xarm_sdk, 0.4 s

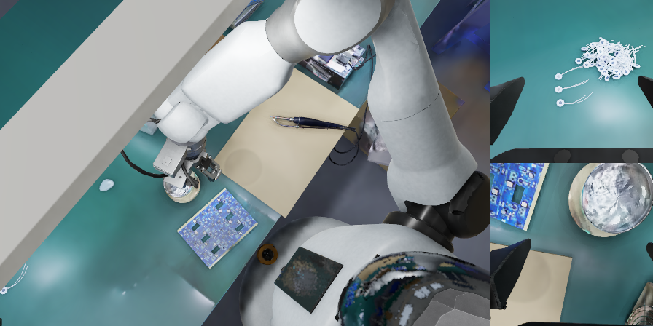R 413 -41 90, -3 14 -99, 98 20 0, 98. L 541 461 226, 76 -29 -58, -36 -93 -2, 98. Camera 192 42 1032, 14 -18 -97, -80 -61 0
right.set_servo_cartesian([413.0, -40.7, 89.9, -179.9, -8.4, 101.3])
right.set_gripper_position(844)
left.set_servo_cartesian([540.8, 461.3, 226.4, -178.3, -54.3, -22.8])
left.set_gripper_position(850)

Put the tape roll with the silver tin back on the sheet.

right.set_servo_cartesian([433.0, -10.5, 81.9, -180.2, -8.9, 105.2])
right.set_gripper_position(850)
